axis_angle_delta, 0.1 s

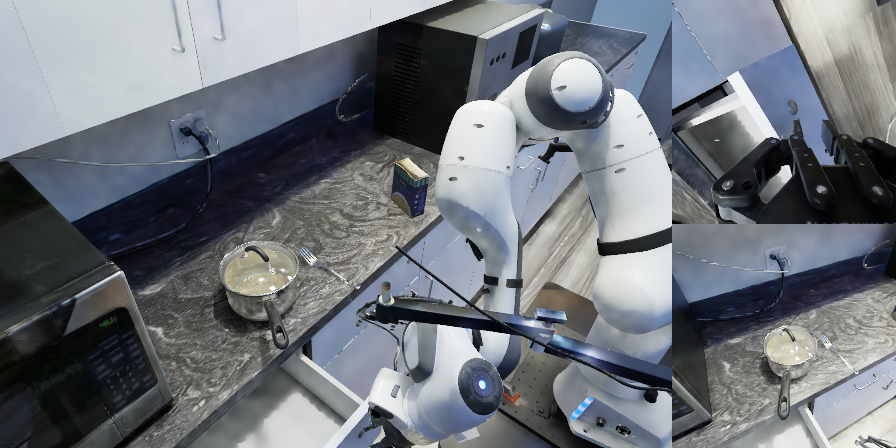R 281 339 -44, 43 0 -90, -80 47 -38, 28. Camera 57 716 798, 51 -60 -62, -76 -65 0

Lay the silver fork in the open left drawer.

position: 1.6 -7.2 5.2; rotation: 0.17 0.67 -0.72 25.3; gripper: 2.9
